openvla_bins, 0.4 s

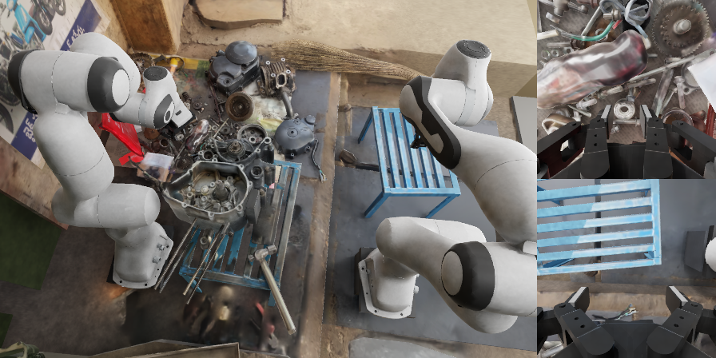R 420 -135 1066, -3 42 91, -10 90 -42, 85. L -335 -170 1367, -2 43 90, -69 65 -32, 31. Camera 1219, 2 -42 -91

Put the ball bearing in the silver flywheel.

128 128 128 128 128 128 255 128 131 134 128 128 128 95
